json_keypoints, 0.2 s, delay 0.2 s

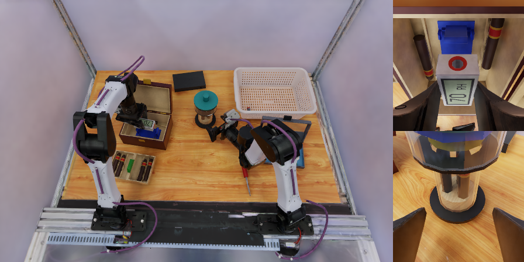R 416 -54 56, 77 64 -3, 64 -77 0, 84. L 391 259 85, 1 5 -100, 99 -16 0, 40. Camera -167 0 976, 50 3 -86, 2 -100 -2
{"right": {"points": [324.2, -130.5, 59.2, 382.9, -13.6, 56.0, 449.7, -93.7, 55.5]}, "left": {"points": [389.3, 253.5, 204.5, 420.1, 254.6, 84.7, 360.9, 263.9, 84.6]}}

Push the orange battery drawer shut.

{"right": {"points": [324.9, -130.9, 60.9, 383.4, -13.7, 58.0, 450.6, -94.1, 57.8]}, "left": {"points": [383.9, 253.4, 184.4, 394.1, 256.7, 64.4, 374.4, 259.7, 64.5]}}
